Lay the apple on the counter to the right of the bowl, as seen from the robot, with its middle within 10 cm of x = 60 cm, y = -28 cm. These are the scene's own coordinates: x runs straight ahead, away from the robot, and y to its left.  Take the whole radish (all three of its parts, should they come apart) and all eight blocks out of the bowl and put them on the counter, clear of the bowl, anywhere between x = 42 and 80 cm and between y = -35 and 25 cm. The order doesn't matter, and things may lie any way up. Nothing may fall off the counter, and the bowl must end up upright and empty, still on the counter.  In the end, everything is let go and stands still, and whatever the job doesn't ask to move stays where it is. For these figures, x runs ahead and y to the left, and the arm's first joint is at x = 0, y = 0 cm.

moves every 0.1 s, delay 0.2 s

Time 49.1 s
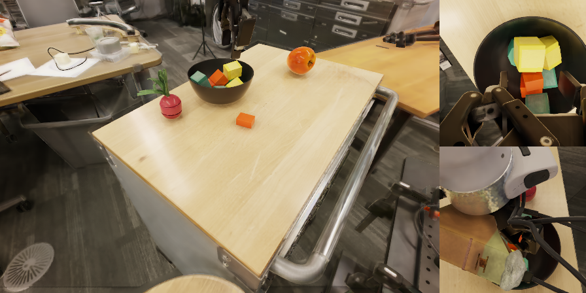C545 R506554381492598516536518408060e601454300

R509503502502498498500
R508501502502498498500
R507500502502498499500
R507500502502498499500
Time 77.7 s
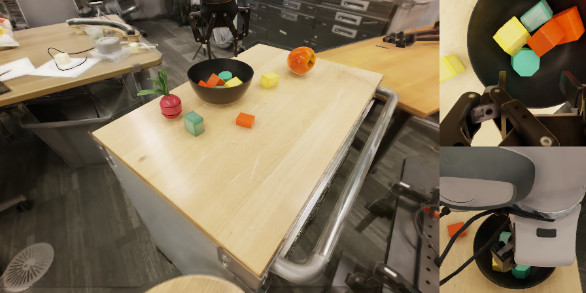C545 R502560386508600496400508501062e585470309

R499508507504502494500
R499506507504502495500
R499506507504502495500
R499506507504502495500
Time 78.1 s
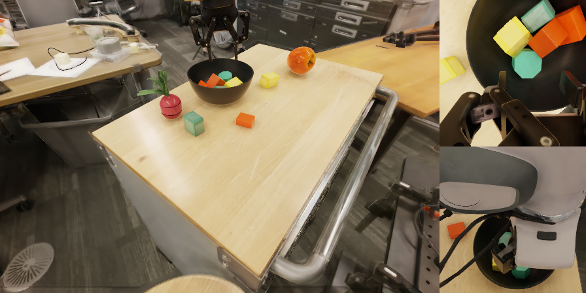C545 R502562386509600496400509502062e584471309

R499506505503501495500
R498505503502501497500
R499502502
hold
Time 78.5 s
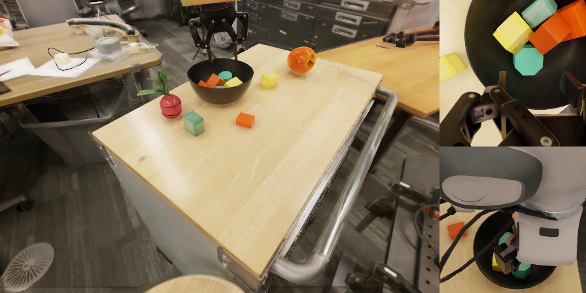C545 R502563387512599499401512503062e583473309

R502498501
R502498500
R501499499
R501500498
